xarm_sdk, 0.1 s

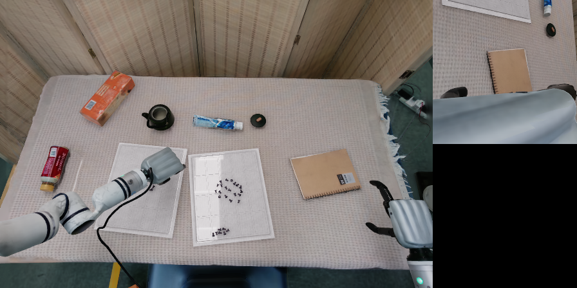R 332 -424 196, 49 42 -77, 85 -5 52, 103, tips -18 69 145, -20 159 147, -29 79 93, -42 84 75, -56 85 63. L 457 132 98, -13 -11 -99, 63 -77 1, 17, tips 6 98 114, 25 117 142, 24 81 82, 39 86 72, 57 83 68. Camera 208 -20 875, 42 1 -91, -2 -100 -2
right.set_servo_cartesian([332.1, -424.4, 196.1, 146.0, -22.4, 101.3])
right.set_gripper_position(850)
right.move_thumb(-17.5, 68.8, 144.5)
right.move_index(-19.6, 159.3, 146.6)
right.move_middle(-29.0, 79.2, 93.2)
right.move_ring(-41.9, 84.1, 75.3)
right.move_little(-56.4, 85.3, 63.2)
left.set_servo_cartesian([456.8, 131.6, 98.1, 179.5, 9.7, 39.3])
left.set_gripper_position(136)
left.move_thumb(5.6, 98.4, 113.8)
left.move_index(24.9, 117.3, 142.1)
left.move_middle(23.5, 80.6, 82.1)
left.move_ring(39.1, 85.9, 72.4)
left.move_little(57.3, 83.0, 67.9)

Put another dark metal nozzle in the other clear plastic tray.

right.move_thumb(-17.4, 68.8, 144.5)
right.move_middle(-28.9, 79.2, 93.0)
left.set_servo_cartesian([459.9, 162.0, 87.4, 179.5, 8.3, 38.2])
left.set_gripper_position(195)
left.move_thumb(5.5, 98.5, 113.5)
left.move_index(24.9, 116.8, 141.9)
left.move_ring(39.1, 85.9, 72.3)
left.move_little(57.2, 83.0, 67.8)
